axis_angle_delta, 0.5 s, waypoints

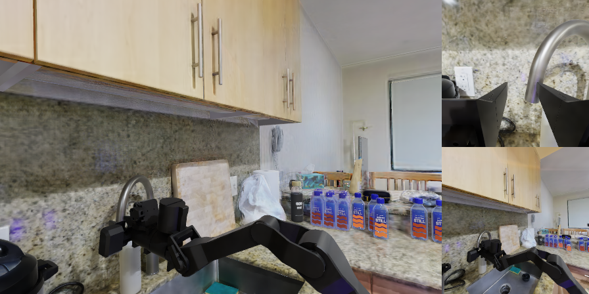R 662 173 253, 95 25 17, 25 -97 -1, 40. Camera 41 410 445, 71 -71 0, -71 -71 -2

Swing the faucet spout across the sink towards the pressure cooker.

position: 3.9 2.8 -0.1; rotation: -0.34 0.35 0.87 1.2; gripper: 4.0
